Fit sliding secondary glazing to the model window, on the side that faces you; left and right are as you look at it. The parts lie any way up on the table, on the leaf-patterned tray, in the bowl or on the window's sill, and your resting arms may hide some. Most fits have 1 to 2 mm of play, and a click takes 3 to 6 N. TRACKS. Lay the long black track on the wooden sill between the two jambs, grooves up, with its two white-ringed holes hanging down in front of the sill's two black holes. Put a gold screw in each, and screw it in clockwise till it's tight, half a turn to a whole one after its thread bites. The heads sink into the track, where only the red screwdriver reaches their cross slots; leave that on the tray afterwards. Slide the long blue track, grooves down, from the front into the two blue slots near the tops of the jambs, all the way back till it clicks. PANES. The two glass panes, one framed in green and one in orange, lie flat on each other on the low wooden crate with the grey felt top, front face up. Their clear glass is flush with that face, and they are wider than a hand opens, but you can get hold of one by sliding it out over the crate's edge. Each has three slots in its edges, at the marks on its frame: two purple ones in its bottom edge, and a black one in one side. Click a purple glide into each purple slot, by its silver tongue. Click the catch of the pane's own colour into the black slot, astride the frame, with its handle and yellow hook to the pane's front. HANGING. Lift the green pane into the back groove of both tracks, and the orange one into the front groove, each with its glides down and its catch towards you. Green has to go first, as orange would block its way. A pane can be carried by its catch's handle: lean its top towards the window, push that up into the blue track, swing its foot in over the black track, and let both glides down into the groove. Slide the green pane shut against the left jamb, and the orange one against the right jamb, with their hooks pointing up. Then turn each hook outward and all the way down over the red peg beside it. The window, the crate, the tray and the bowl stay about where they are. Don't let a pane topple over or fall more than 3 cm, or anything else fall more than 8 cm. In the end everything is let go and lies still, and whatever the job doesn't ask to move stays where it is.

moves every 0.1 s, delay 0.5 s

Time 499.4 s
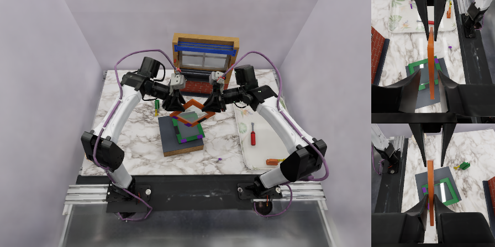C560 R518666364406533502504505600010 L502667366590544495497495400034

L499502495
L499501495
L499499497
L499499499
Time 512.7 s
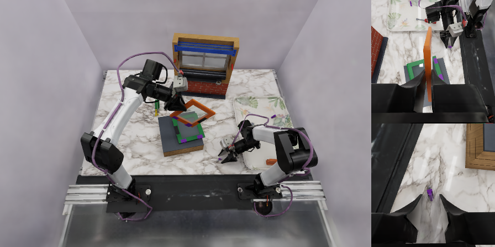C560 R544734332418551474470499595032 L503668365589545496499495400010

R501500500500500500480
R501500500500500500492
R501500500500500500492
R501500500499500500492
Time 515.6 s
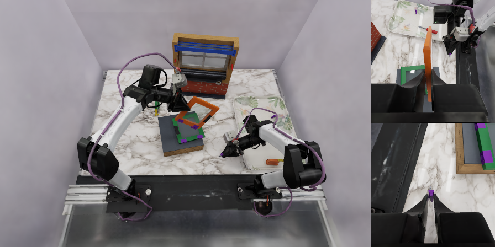C560 R545719332414548480479503598009 L507668365594534505513477404010

R505469487477523505492 L516496521483476485491
R505469488477524505492 L515496522483475485491
R505468490478524505492 L514496523483474485491
R505468492478523506492 L513495523483474484491
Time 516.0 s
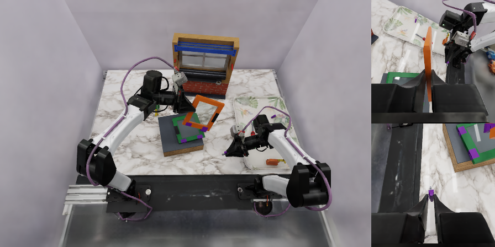C560 R547709330410542493500516599009 L513668365597523512521458412010

R505469494478523506492 L512495523483474484491
R506472496477522508492 L511495523482473484491
R505473497478521508492 L510495524482473484491
R506474500479521510492 L510496524482473483491
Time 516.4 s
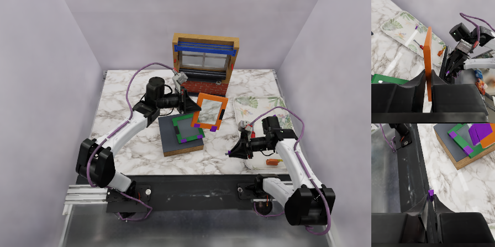C560 R549700327408539507521534591009 L518668367596516524529440425010

R505475502480520511492 L508498525482472483491
R505476505481519512492 L508500526482472484491
R505477507481518513492 L508502527482472484491
R505479510482517515492 L507504528481472484491
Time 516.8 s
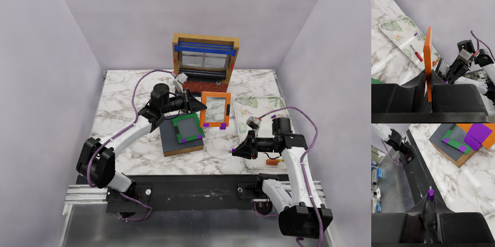C560 R552691326409537521539552577009 L523668368592511537532425442010

R506480513483517516492 L507507529481472484491
R506482516484517517492 L507509529480471484491
R506483519486516517492 L506507529481471484491
R506486523487515517492 L506503528482471484491
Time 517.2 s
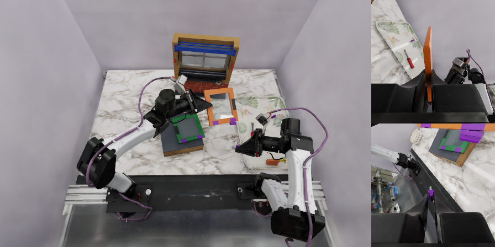C560 R554684327412533533547569556009 L528666370586507551530413461010

R507488525487515518492 L505499529482471483491
R508489527487516519492 L501496527487476487491
R510488530487516519492 L496497524492481490491
R510487530488516519492 L492500522496485494491
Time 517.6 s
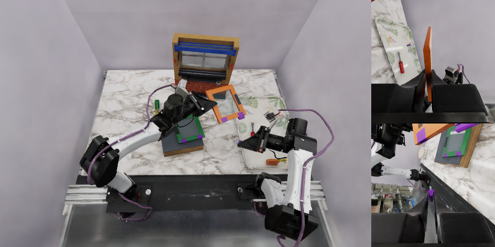C560 R556678331414527543543584533009 L533667371577509563525405484010

R510484531488516518492 L493502519498488497491
R510483532489517518492 L494502517500490498491
R511484534488519517492 L495502516500491498491
R510486535490519515492 L496501514501492498491
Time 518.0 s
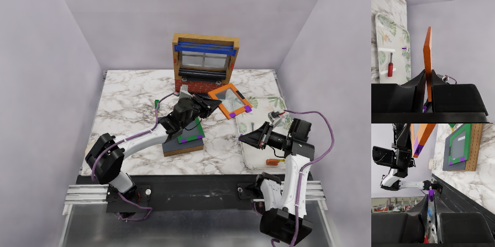C560 R557676336417520552531594514009 L537667373567512573515401502010

R508486533493517512492 L496497511501494498491
R507488530496516510492 L497493507502496498491
R507491524498514506492 L498490504503498498491
R505495521500511503492 L499492502502499498491
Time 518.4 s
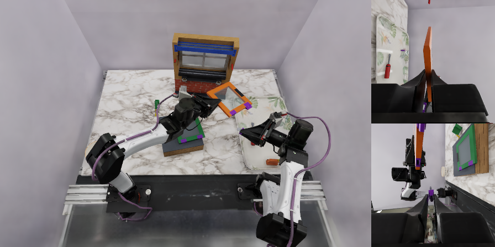C560 R558673342420513559513599496009 L536668375564513576513401506010

R503496519502509501492 L499496500
R501498519503508500492
R501498519504508499492
R501497518505508499492
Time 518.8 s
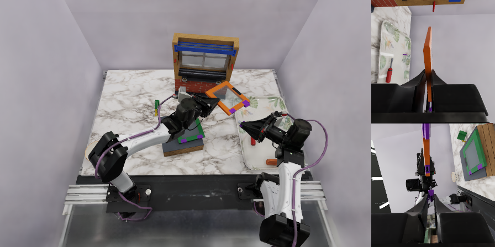C560 R559670348425510566500599484009 L536669378559513580512401508010

R501497517505508498492
R503497514506507498492
R504498512506507498492
R506497511506507498492
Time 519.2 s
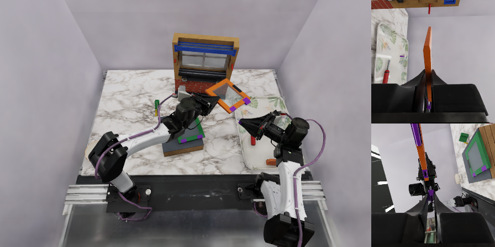C560 R558670351427510567496598480009 L536667378558511580511401506010

R505497510506507498492
R505498509505506498492
R505498509505506498492
R504498507505505499492
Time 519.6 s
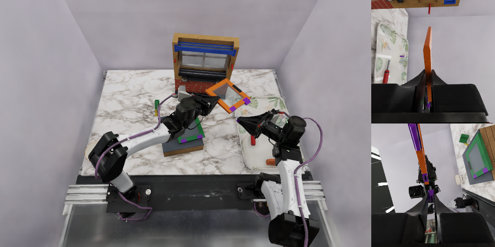C560 R557670353427511568496598480009 L536667378558511580511401506010

R503498505504504499492
R502498503503502499492
R501498502
hold
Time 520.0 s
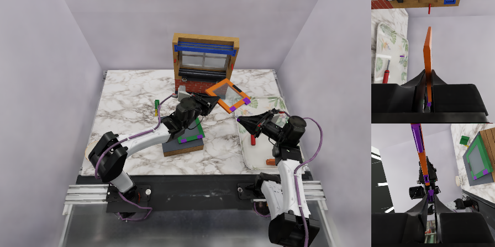C560 R557669354428510569496598481009 L536667378558511580511401506010

R500498499
R499499498
hold
hold
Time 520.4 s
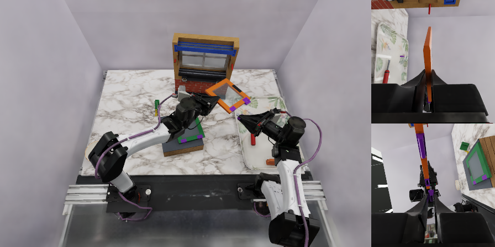C560 R558669356431509572496599484009 L535667378558511580511401506010

hold
hold
R499499500
R498498501
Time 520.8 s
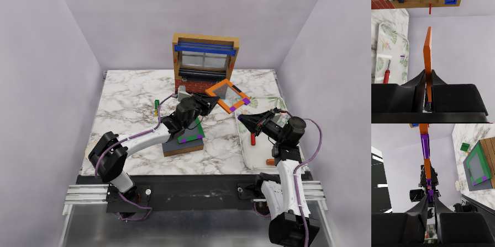C560 R558669356431508572496599485009 L535668378558512580511401507010

R497498502
R496497502
R497496503
R497495504
R498494504501501500492
R498493504
R498492504
R498491505503502500492
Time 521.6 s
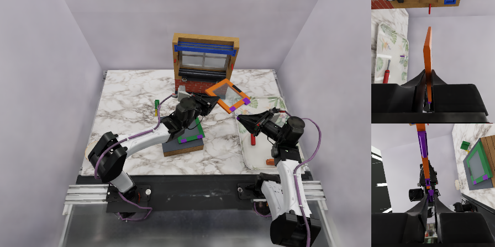C560 R557669356430509571497599485009 L535667378558512580511401506010

R498490504503502500492
R500490504503502500492
R501490503503501501492
R502490503503501501492
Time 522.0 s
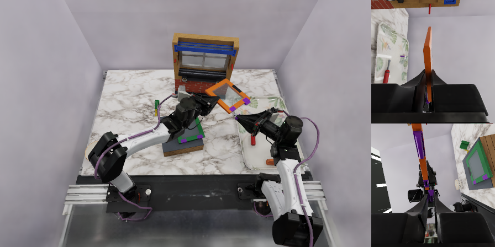C560 R556670356430510571497599483009 L535667378558512580511401506010

R501490502503501501492
R501490502503501500492
R501491501
R501493501
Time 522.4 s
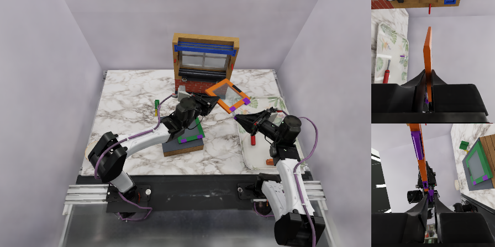C560 R555670357431510571497599483009 L535667378558512580511401506010

R501497501
hold
hold
hold
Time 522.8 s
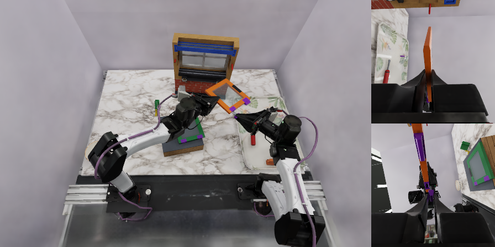C560 R555669357431509572496599484009 L535667378558512580511401506010

hold
hold
L501501500
L501501499
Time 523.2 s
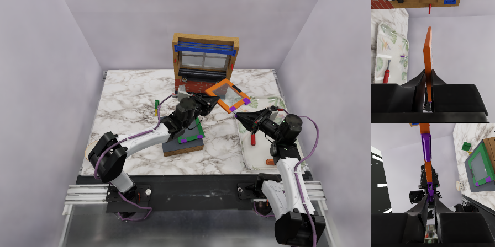C560 R555668358431508572496599485009 L535667378559512580511401506010

L502501499
L502501498
L502501498
L502501498
L502501498
L502501498
L502501498
L502501498
hold
hold
hold
L502501499
L502501498
L503501498
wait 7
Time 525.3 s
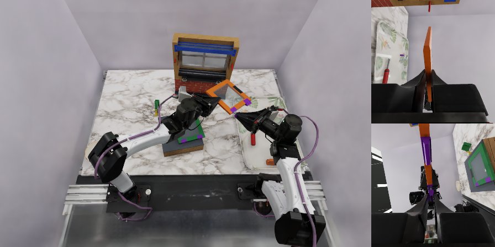C560 R555668358431508572496599485009 L536667377559512580511401506010

hold
hold
L501501500
L502501499
L502501498
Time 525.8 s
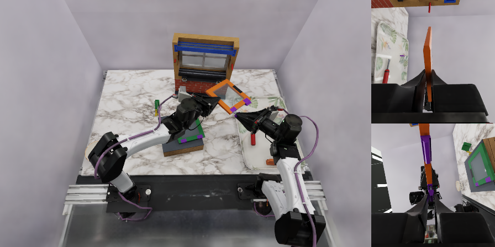C560 R555668358431508572496599485009 L536667377558512580511401506010

L502501498
L502501499
L502501499
L502501499
L502501499
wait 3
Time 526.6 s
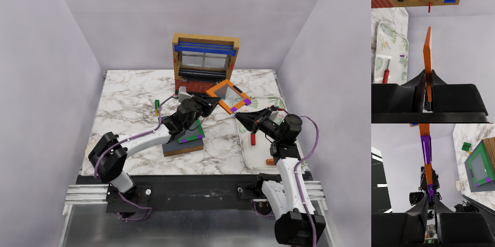C560 R555668358431508572496599485009 L536667377558511581511401506010

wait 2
L503501498
L504500497
L504499495
L505499495
L505499494
L506499493
L507500492
L508500491
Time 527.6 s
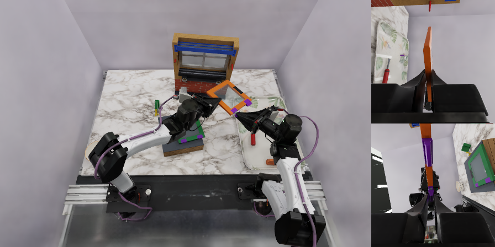C560 R555668358432509572496599485009 L537668377558512581511401506010

L507500493
L505500495
L505500496
L505500496
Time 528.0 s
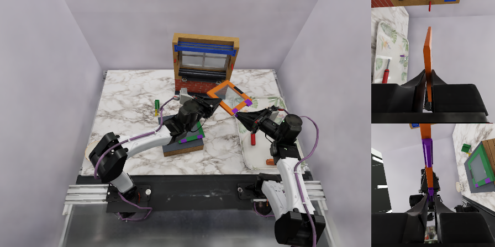C560 R556668358432509573496599485009 L537668376557512582511401506010

L505499495
L505499495
L505499496
L504499496
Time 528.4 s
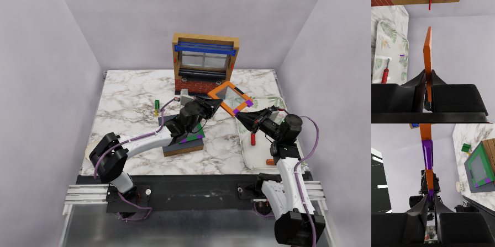C560 R556668358432509573496599485009 L538668375556511582511401506010

L504499496
L504499496
L504499496
L505499496
L505499495
L505499494
L506499494
L506499494
L506499494
L506499494
L506499494
L506499494
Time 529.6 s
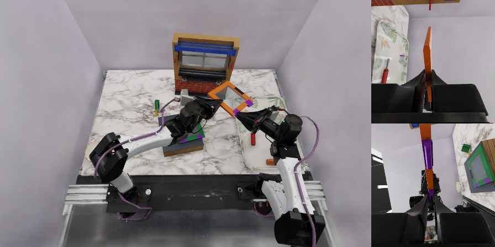C560 R556668358432509573496599484009 L538668375556512582511401507010

R498500499 L506499494
R499500499 L506499494
L506499494
L506499494
R498500499 L506498494
R500500499 L506498494
R502500499500501500492 L506498494
R502500499 L506498494
R502500499 L505498494
R502500500500501500514 L505499495
R501500500500501500508 L505499495
R501500501500501500507 L504499496
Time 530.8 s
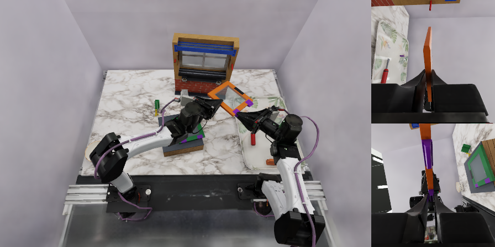C560 R556668358432509573496599484009 L538668375555512582510401507010

L496497505
R502500501 L488497514501495500491
R502500501 L486497516501493500491
L487497514501493500491
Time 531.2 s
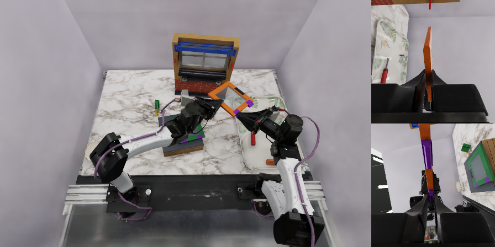C560 R556668358432509573496599484014 L540668373557512581511401507010

L491497509501495500491
L495497504501497500491
R501501500 L497497502
R502501499 L498497501
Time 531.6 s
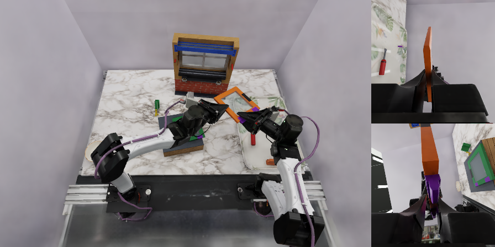C560 R556668358432509572496599484017 L543668369563512577511401507010

R503502498 L499497500
R503503497 L499497500
R503503498 L499498500
R502504498
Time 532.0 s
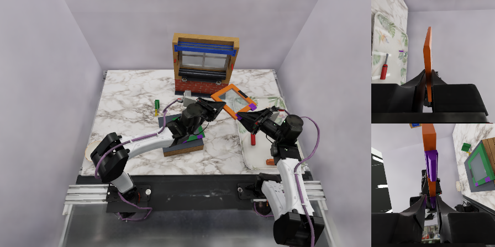C560 R556668357432509572496599484017 L541668372560512579511401507010

R500504498
R500504498
R500504498
R500504498
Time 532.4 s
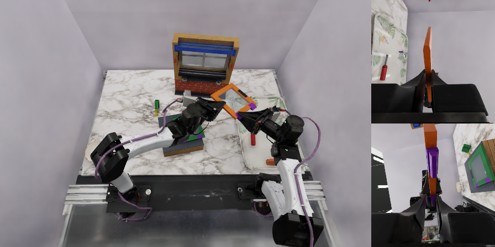C560 R557668357433508573496599485017 L541668372559512580511401507010

R500504498
R499504499
R499504499
R499504500
R500504500
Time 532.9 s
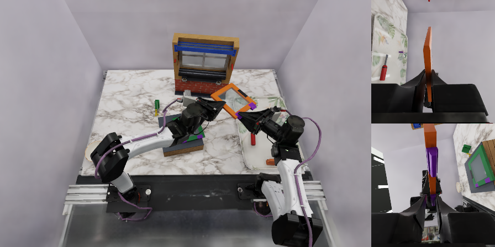C560 R557668357433508574496599485017 L541668372559511580511401506010

R500502500
hold
hold
hold
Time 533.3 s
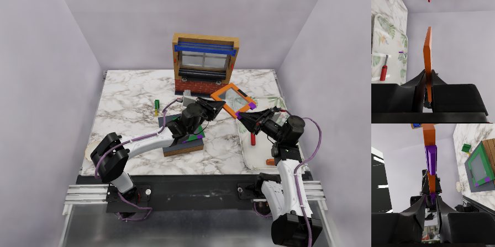C560 R557668357432508573496599485017 L541668372559511580511401506010

hold
L500502499
L500502499
hold
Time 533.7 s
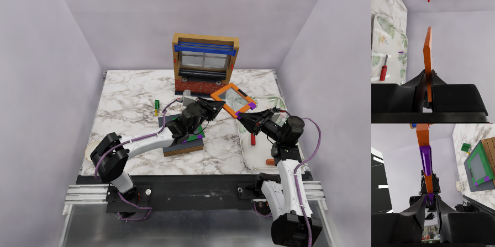C560 R557668357432509573496599484017 L541667372559511580510401506010

hold
L500502499
L500502499
L500502499
L500502499
L500502499
L500502499
L501502499
R500500501500500500483 L500502499
R500500500500500500483 L500502499
R500500500500500500491
R500499500500500500491
R500500500500500500491
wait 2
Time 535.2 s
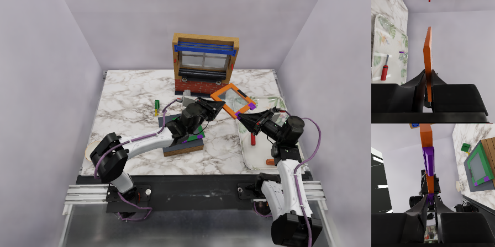C560 R557669357432509573496599484010 L540668372559512580511401506010

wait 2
L501499499
L502499498
L503499498
L503499498
L503499498
L503499498
L503499498
L503499498
L503499498
L503499498
L503499498
L503499498
L503499498
L503499498
L503499499
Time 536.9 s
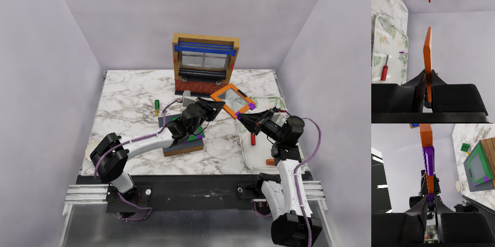C560 R557669357432509573496599485010 L540668372558512581511401506010

L503499499
L503499499
L502499499
L502499499
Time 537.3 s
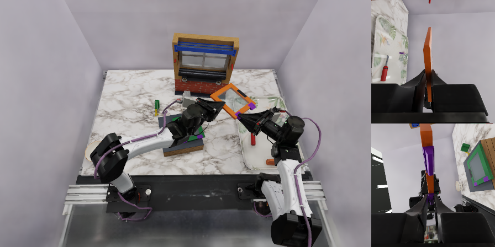C560 R557669357432509573496599485010 L540668372557512581511401506010

L502499499
L502499499
L502499499
L502499499
L502499499
L502499499
L502499500
L502499500
L502499500
L502499500
L502499499
L502499500
L502499500
L502499499
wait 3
R500500500500500500514
R500500500500500500512
R500500500500500500511
